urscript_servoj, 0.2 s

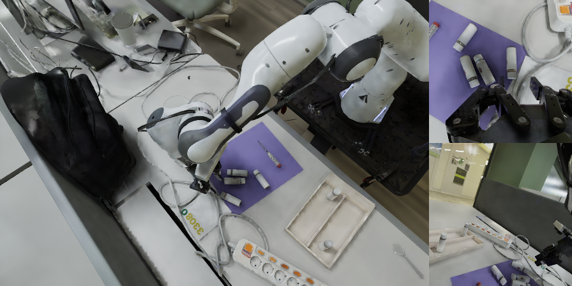R joints -21 55 0 -72 25 103 37, 640 -135 90, -19 51 -84, 94 35 0, 48. Camera 835 95 983, -29 -35 -89, -75 66 -1
servoj([-0.3642, 0.9555, 0.0079, -1.2619, 0.4320, 1.7998, 0.6522])
rq_move(115)

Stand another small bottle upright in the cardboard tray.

servoj([-0.3567, 0.9541, 0.0113, -1.2903, 0.4366, 1.8311, 0.6456])
rq_move(116)
